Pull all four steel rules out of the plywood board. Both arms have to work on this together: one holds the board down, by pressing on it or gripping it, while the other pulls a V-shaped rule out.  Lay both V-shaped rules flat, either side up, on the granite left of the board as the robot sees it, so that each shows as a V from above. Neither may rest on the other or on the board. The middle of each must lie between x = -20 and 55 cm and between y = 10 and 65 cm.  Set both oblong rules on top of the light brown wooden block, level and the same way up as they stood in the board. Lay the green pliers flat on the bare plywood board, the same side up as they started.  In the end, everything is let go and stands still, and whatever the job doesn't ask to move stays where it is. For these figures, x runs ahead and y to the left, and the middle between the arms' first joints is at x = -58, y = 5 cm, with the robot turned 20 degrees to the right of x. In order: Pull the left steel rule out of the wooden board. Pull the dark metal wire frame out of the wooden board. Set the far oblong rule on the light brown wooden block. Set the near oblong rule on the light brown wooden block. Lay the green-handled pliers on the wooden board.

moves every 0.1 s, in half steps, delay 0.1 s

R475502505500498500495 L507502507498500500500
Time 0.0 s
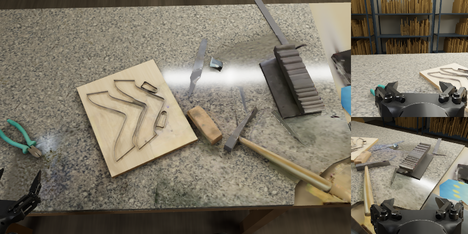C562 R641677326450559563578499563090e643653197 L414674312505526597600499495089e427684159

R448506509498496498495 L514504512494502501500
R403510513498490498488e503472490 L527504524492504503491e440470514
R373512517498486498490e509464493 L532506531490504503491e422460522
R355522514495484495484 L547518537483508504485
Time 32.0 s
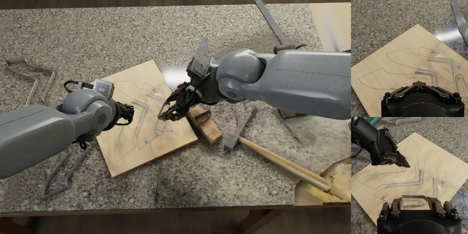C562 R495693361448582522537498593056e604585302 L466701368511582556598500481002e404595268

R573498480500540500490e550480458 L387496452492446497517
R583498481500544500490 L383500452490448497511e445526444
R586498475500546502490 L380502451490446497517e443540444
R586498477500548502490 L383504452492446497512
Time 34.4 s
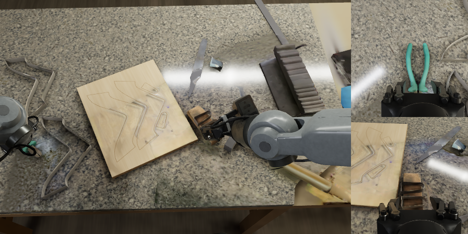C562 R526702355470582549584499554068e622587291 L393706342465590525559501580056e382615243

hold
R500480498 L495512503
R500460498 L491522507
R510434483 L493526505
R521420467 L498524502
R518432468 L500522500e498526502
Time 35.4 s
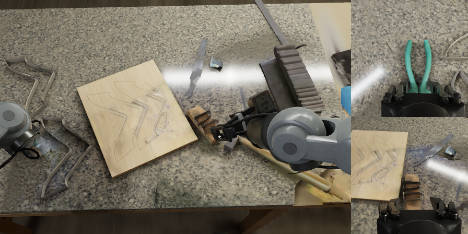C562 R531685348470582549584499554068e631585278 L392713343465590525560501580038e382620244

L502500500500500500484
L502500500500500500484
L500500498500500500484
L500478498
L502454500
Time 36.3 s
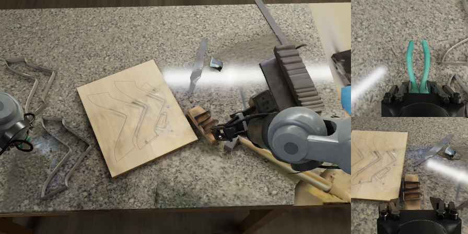C562 R531685348470582549584499554068e631585278 L391701343465590525559501580038e382617242

hold
hold
L500496502
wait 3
L525498506500508500490
L553498511500516500490
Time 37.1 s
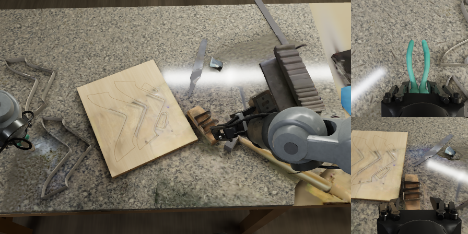C562 R531685348470582549584499554068e631585278 L393701343465590525561501579038e382618243

L598498520500528500490
L628498524500538498490
L646500526500542498490e520514547
L644502524500542500490e525520554
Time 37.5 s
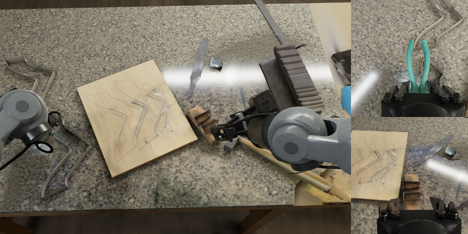C562 R531685348470582549584499554068e631585278 L416700348472590533578501562038e385618250

L648506522500544500490
L648502524500544498490
L642502522500540498490
L634504522500538500490
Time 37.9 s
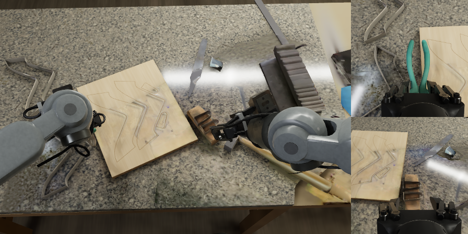C562 R531685348470582549584499554068e631585278 L447701353484590540593501536038e391620261

L589528514498526500490e532524545
L543550508500512500490e519536525
L510548501
L508532497
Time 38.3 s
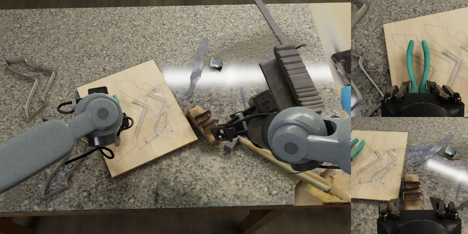C562 R531685348470582549584499554068e631585278 L460707354489590542597501523038e396623268

L500516502500500500518
L500510500498500500518
L500506500498500500515
L502506498498500498505
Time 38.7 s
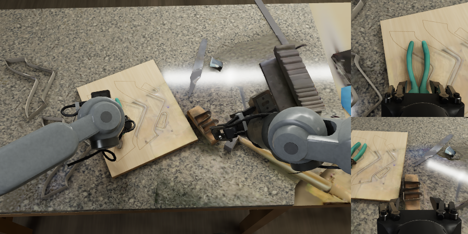C562 R531685348470582549584499554068e631585278 L459709355489590542597501523054e397624269

L502504498
L500504498
L500506498
L500504498
L500504498
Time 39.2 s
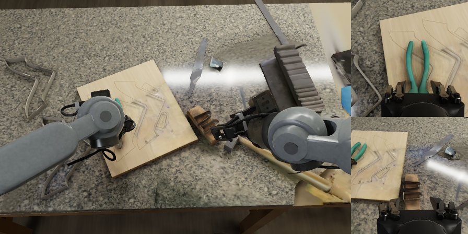C562 R531685348470582549584499554068e631585278 L460709355490590542597501523055e397624269

hold
L498482498
L498460498
L504432482
L513420461
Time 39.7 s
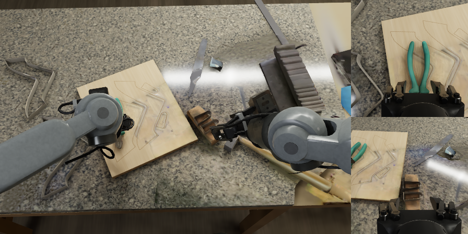C562 R531685348470582549584499554068e631585278 L459703353489591540597501524055e396622267

L515434462
L512454469
L506478483
L503488496
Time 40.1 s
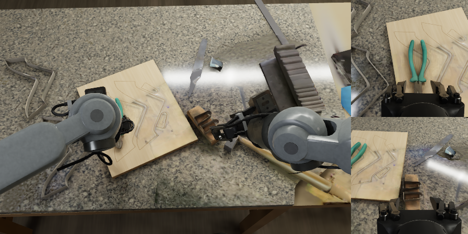C562 R531685348470582549584499554068e631585278 L462694346490591541597500523055e394618265

L500496500
L500496500
L500496500
L500496500
L500496500
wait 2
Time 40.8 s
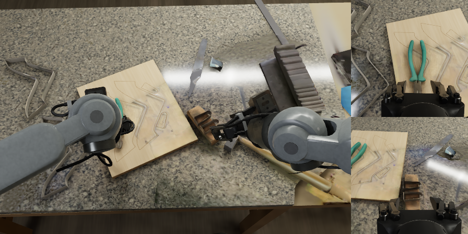C562 R531685348470582549584499554068e631585278 L462693346490591541597501523055e394618265

hold
hold
hold
hold
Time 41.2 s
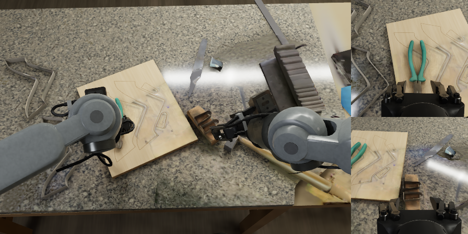C562 R531685348470582549584499554068e631585278 L462693346490591541597501523055e394618265

hold
hold
hold
hold
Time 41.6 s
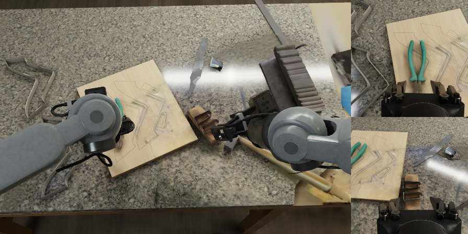C562 R531685348470582549584499554068e631585278 L462693346490591541597501523055e394618265

hold
hold
hold
hold
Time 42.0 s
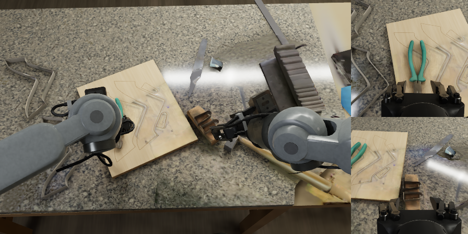C562 R531685348470582549584499554068e631585278 L462693346490591541597501523055e394618265

done
